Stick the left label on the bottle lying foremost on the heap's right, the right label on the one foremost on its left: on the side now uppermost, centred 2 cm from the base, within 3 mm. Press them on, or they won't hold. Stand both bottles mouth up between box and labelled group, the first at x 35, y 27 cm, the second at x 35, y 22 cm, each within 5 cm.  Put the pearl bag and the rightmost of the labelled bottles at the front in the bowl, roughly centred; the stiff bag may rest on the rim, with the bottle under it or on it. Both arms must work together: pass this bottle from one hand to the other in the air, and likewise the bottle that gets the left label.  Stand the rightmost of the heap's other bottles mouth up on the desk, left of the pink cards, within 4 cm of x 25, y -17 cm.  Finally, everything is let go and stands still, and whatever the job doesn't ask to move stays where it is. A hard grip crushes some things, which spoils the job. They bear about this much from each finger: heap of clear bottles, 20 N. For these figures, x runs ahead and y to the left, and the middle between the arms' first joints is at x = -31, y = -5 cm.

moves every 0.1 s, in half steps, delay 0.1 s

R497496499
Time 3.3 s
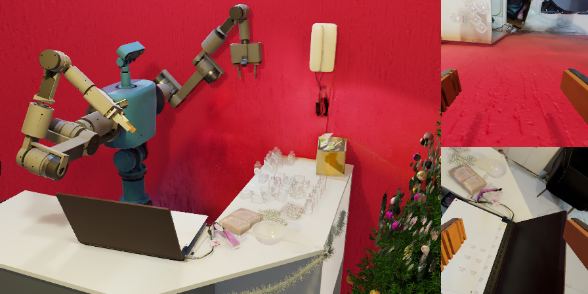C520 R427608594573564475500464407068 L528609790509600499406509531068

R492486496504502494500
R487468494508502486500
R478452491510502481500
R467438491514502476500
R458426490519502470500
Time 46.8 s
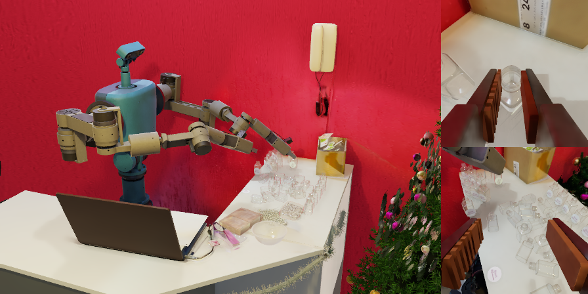C520 R525654674566547558568494427044 L579689744572567516523499403012

hold
L499504498
L500506500
L500500500
L500500500
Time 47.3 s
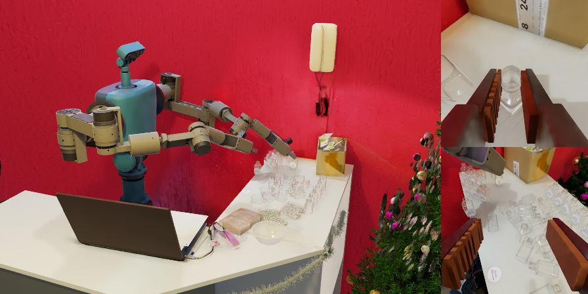C520 R525654674566547558568494427044 L579689743573567516522499402012

L500500500
L500498500
hold
L500500500500500500521
L500500500500500500521
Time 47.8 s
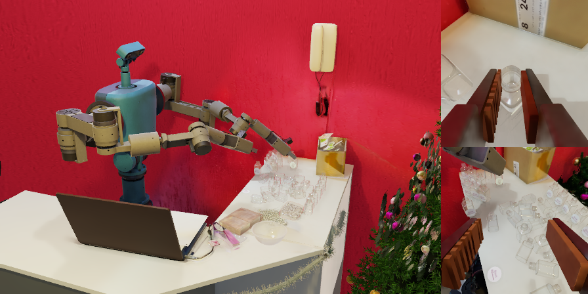C520 R525654674566547558568494427044 L579689743572567516522499403020

L500500500500500500505
hold
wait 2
L500488500
L500476500
L489462498
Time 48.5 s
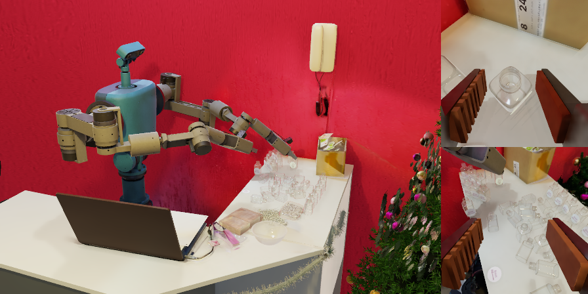C520 R525654674566547558568494427044 L579688743572567516522499402033

L477450496
L486470497
L500492500
hold
hold
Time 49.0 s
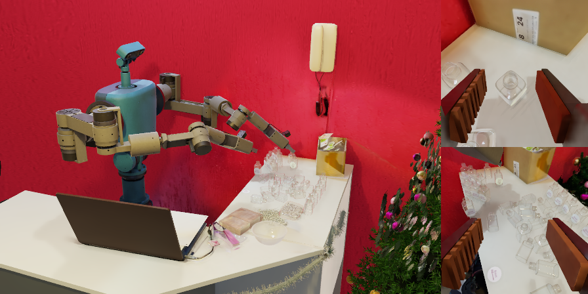C520 R525654674566547558568494427044 L577681742573567516522499402033

hold
hold
L477500485497500503500
L422500450492500514500
L365498422489502523500
L331496424493504528500
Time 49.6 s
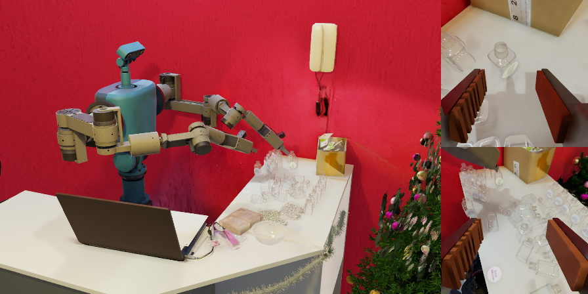C520 R525654674566547558568494427044 L565681736567573513523497403033

L339496446501506525500
L394496473503504514500
L458500490
L493500498
hold
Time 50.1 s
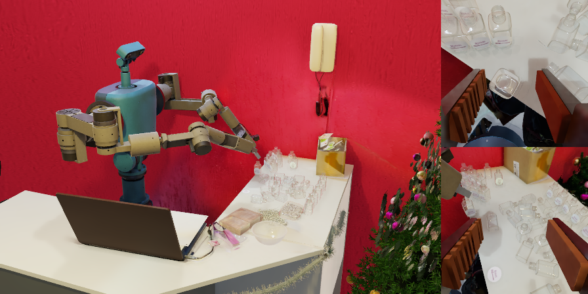C520 R525654674566547558568494427044 L537681725556582511520499402033

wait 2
L504510505
L512532515
L513538517
L505518509
hold
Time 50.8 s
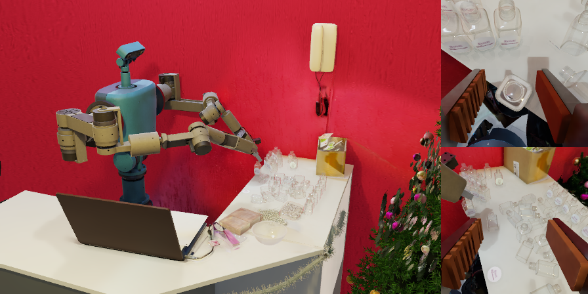C520 R525654674566547558568494427044 L539686728556582511521500402033

hold
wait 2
L500506500500500500495
L500512500500500500495
L500514500500500500494
L500514500500500500494
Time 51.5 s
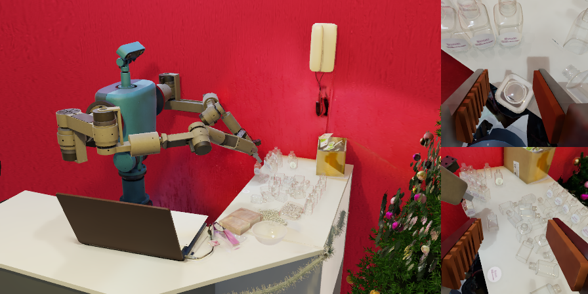C520 R525654674566547558568494427044 L539687728556582511521499402028

L500508500500500500494
L500502500500500500494
L500500500500500500494
L500500500500500500494
L500500500500500500494
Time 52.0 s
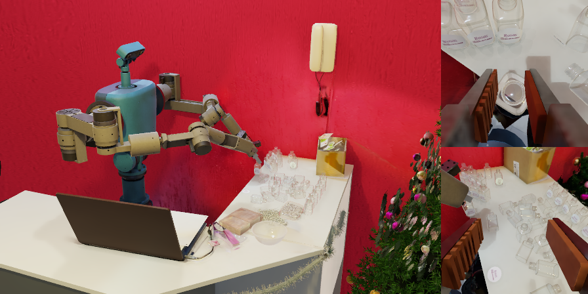C520 R525654674566547558568494427044 L539689728556582511521499402017

L500500500500500500494
hold
hold
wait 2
L500490500
L500480500
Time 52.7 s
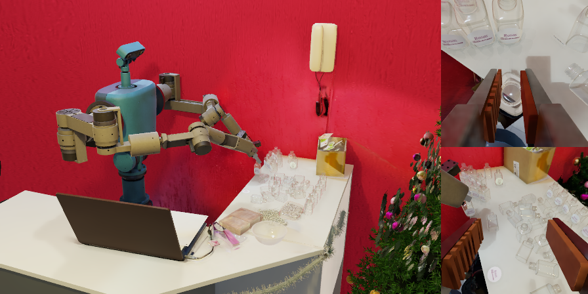C520 R525654674566547558568494427044 L539688728556582511521499402012

L500452500
L500426500
L500454500
L500490500
hold
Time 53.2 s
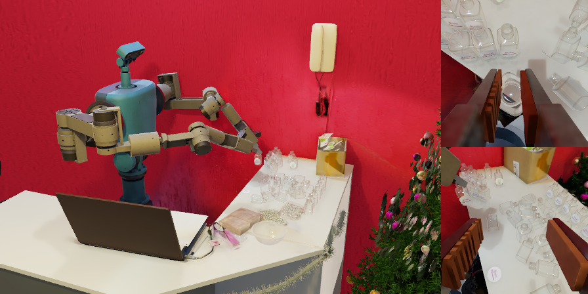C520 R525654674566547558568494427044 L539677728557582511520499402012

hold
R495498498
R485490488504494499500
R474478476509488497500
R468468465515488494500
R467462461516490490500
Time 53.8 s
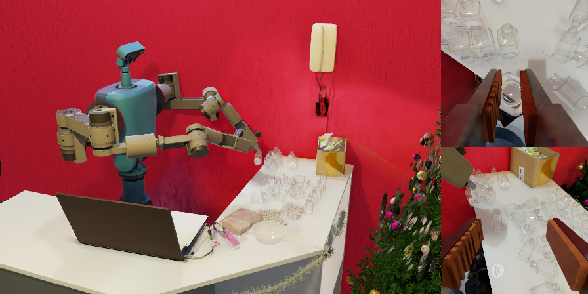C520 R521650671564543564573494432044 L539677728557582511520499402012

R472464464513492489500
R482476475509496495500
R494490489
hold
hold
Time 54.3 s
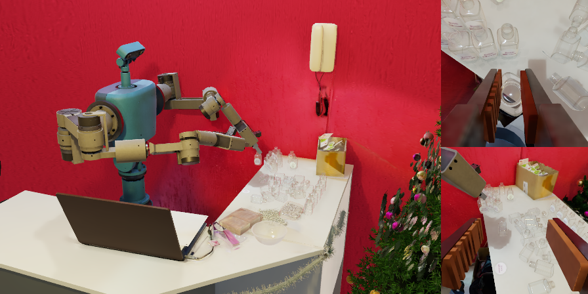C520 R516644665562534570576496435044 L539677728557582511520499402012

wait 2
L499502496499502503500
L496506489495504508500
L491510476491506516500
L484510463487510522500
L479506450480514527500
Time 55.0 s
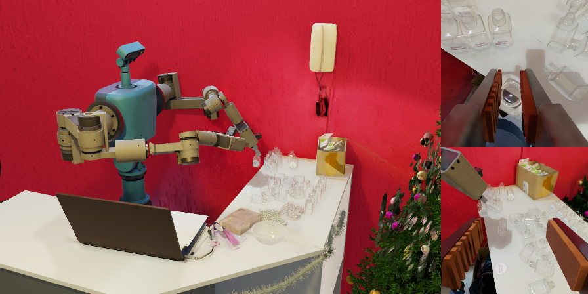C520 R516644665562534570576496435044 L537679725549587505517496401012

L475496437472516529500
L472482425466514530500
L475462415461514527500
L477442408456516525500
L480426405453514522500
